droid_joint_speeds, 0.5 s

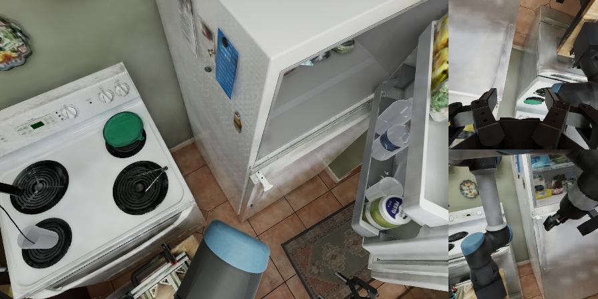R joints -253 -84 96 -56 -73 9, 294 -254 292, 9 74 -67, -99 4 -10, 65. Camera 152 13 1058, 30 28 -91, 67 -74 0

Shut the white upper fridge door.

[-0.04, 0.57, -0.89, 0.15, 0.23, 0.47, 0.24]
